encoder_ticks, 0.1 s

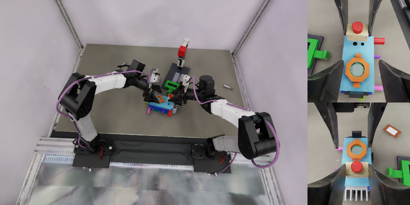R joints 18 72 30 14 -55 -23, 255 -87 143, 23 94 -27, 97 -24 -2, 38. L joints -33 101 64 -13 58 43, 262 -24 129, -19 -90 -40, -98 19 4, 64. Camera -192 -1 869, 49 1 -87, 4 -100 2
2249,2864,2390,2207,1424,1781,38,1669,3193,2774,1901,2711,2537,64

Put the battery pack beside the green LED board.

2251,2871,2379,2218,1429,1777,24,1667,3192,2774,1897,2708,2538,64
